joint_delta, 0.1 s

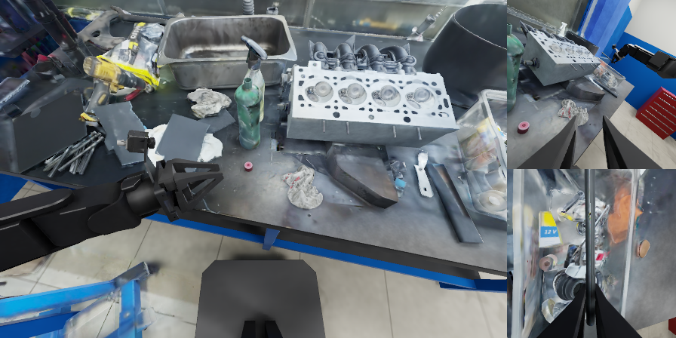R joints -14 73 6 -67 -56 6 68, 486 -707 187, 29 -33 -90, -24 -94 27, 9. L joints 24 -64 -66 126 72 -10 7, 383 96 216, 39 -92 -6, -81 -37 45, 28. Torso joints 13. Base. Camera 219 24 515, 50 0 -87, 0 -100 -1

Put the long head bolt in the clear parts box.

R366442589657591593456491 L500500500500500500500501
